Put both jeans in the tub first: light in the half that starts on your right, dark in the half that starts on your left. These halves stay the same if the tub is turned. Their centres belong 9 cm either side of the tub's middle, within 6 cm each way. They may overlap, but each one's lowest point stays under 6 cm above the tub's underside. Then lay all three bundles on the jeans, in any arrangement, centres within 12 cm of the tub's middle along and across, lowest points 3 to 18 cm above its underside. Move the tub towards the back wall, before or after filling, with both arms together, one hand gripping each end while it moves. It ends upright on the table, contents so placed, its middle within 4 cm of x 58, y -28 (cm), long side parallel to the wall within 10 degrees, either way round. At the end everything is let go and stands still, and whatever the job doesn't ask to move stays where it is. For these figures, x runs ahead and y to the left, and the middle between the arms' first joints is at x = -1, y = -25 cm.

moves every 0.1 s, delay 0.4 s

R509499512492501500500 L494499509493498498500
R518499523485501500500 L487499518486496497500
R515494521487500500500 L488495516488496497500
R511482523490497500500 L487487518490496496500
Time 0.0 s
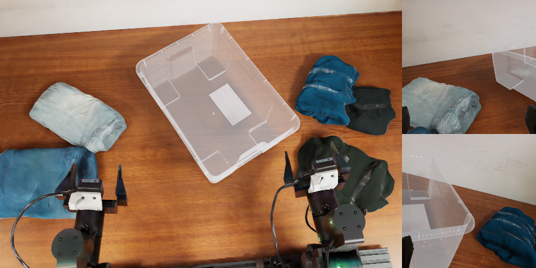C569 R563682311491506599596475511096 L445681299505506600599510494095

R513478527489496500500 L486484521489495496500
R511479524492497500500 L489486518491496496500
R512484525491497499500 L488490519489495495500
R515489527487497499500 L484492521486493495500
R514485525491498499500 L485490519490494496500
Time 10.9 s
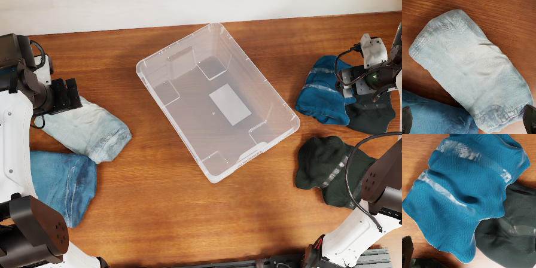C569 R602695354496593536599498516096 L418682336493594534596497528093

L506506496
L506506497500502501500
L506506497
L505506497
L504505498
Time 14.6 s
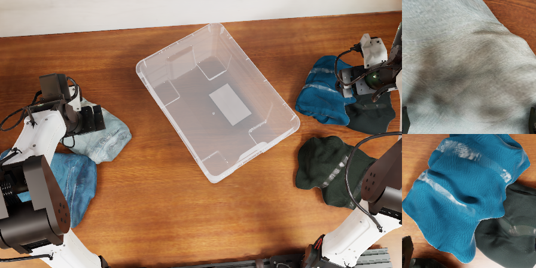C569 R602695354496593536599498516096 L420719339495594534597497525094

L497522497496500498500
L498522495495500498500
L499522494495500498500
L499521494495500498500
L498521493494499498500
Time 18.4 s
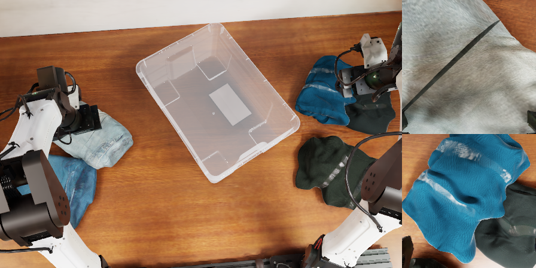C569 R602695354496593536599498516096 L420717336498598522597496525083

L496481506506499502490
L498494502
L498501501
L499503500
L500503500
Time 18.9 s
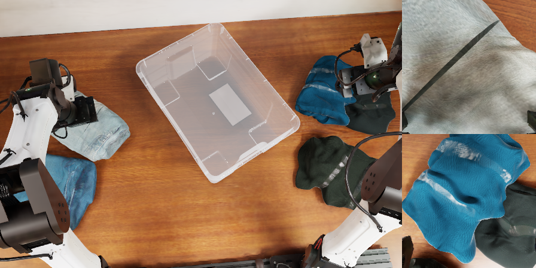C569 R602695354496593536599498516096 L419709340496595530597496525083

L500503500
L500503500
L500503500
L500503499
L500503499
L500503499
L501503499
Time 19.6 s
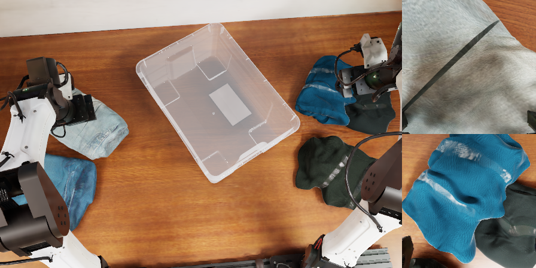C569 R602695354496593536599498516096 L419707341495595532597496525083

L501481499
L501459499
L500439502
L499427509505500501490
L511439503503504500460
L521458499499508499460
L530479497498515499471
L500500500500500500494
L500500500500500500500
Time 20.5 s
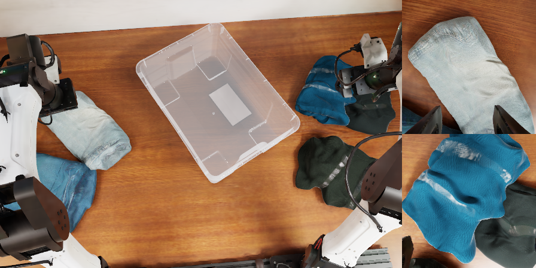C569 R602695355496593536599498516096 L418689341493594532596498527043

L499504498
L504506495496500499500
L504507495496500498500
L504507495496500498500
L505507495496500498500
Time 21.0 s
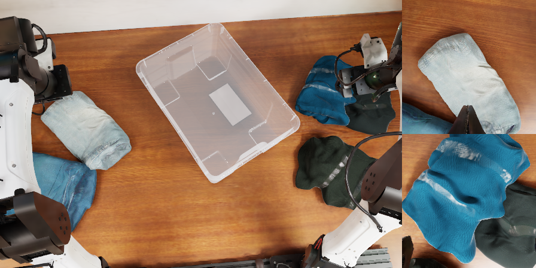C569 R602695355496593536599498516096 L420674343493592539597498522000

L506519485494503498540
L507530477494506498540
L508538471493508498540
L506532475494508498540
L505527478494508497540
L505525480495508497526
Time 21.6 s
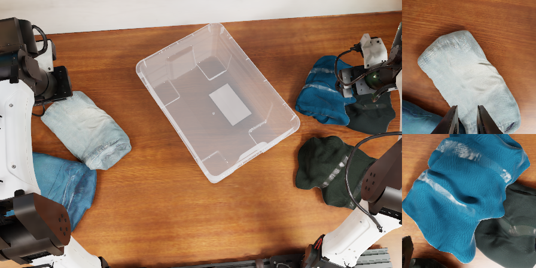C569 R602695355496593536599498516096 L420676341493592538597498522028

L505523481496508497511
L506522483496507497500
L506519485496507498500
L505517487496506498500
L504516489497505498500
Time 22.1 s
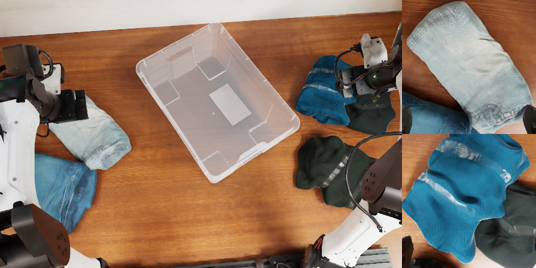C569 R602695355496593536599498516096 L421684333496594533599498517091

L504516489497505498500
L504516489497504497500
L505516489497504497500
L504514491497504497500
L504512492497503498500
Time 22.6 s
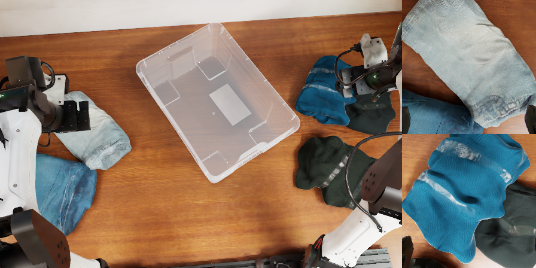C569 R602695355496593536599498516096 L422689329498595531599498511094

L504510494498503498500
L503510494498502498500
L503510495498502498500
L503510495498502498500
L503508496498502498500
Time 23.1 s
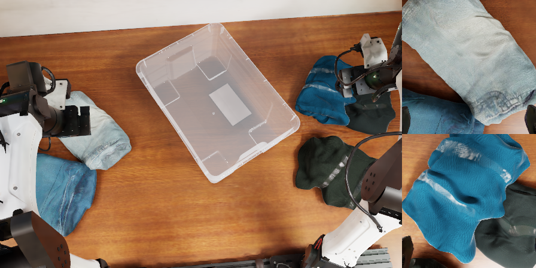C569 R602695355496593536599498516096 L422691326499595530600498509094

L502505498
L501503499
L501502499
L500502500
hold
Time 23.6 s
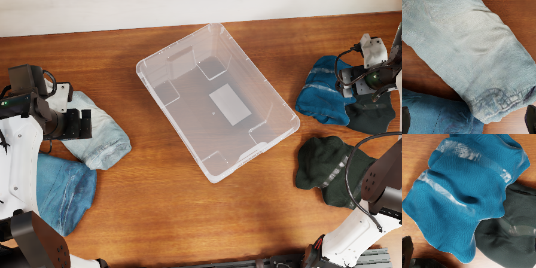C569 R602695355496593536599498516096 L423692325501596529600497508094

hold
L499515506
L498529511501500500500
L499538511500501500500
L500546508497501499500
L500547509497501499500
L501545509497501499500
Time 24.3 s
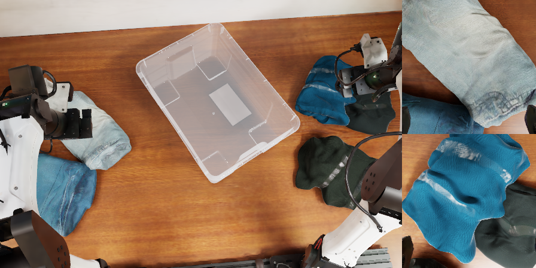C569 R602695355496593536599498516096 L423694327501595532600497507094

L502543508496501499500
L503540506496501499500
L503536505496501499500
L503527501496501499500
L503523501496501499500
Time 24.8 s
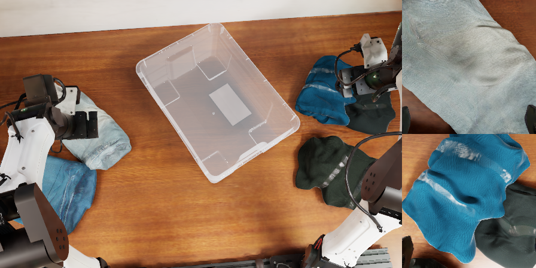C569 R602695355496593536599498516096 L421709333500594535600497506094

L503521502
L503522502
L504519501497500499500
L504517500
L504517500
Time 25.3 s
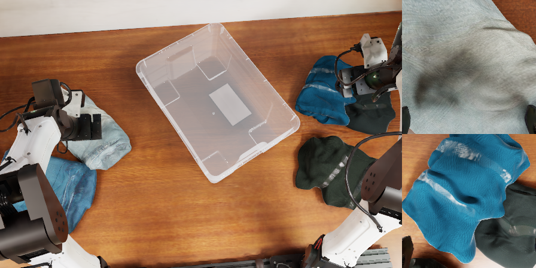C569 R602695355496593536599498516096 L421718335501594534600497506094

L505519500497501499500
L505520499497501499500
L505520499496501499500
L505519498496501499500
L505519497495500499500
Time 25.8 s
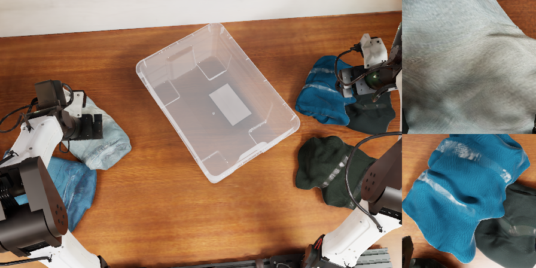C569 R602695355496593536599498516096 L420722337500594534600497506094

L505518496495500499500
L505518496495500500500
L505518496495501500460
L505518496495501500460
L503517495495500500460
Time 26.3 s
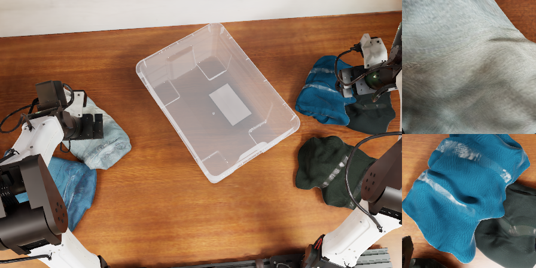C569 R602695355496593536599498516096 L420722338501594535600497506094

L503517495495500500460
L503517495495500500460
L503517495495500501490
L502517495495500501490
L503517495495500500490
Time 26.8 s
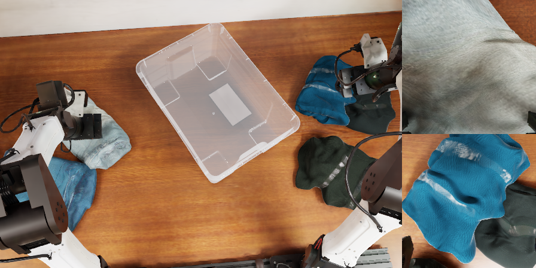C569 R602695355496593536599498516096 L421723338502593536600496506083

L503517495495500501490
L503517495495500501490
L503517495495500500490
L503517495495500500490
L503517495495500501490
L502517495495500501490
L503517495495500500490
L503517495495500500490
L503517495495500501490
L502516495495500501490
L503517495495500500490
L503509495495500501490
L503501495495500501490
L502494496495500501490
L502486498496500501490
L501478500
L500471503
L499462506502500502490
L498453509504500503490
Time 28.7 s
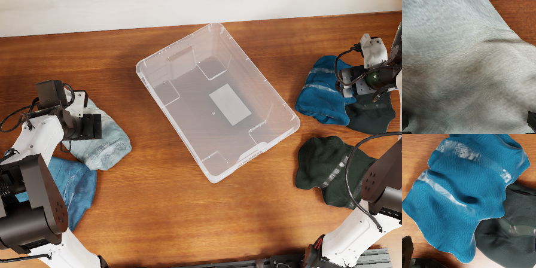C569 R602695355496593536599498516096 L421722337503594533600495506082

L498445512506500504490
L497438516509500505490
L496433519511500505490
L497430520512500505490
L498429519512500504490
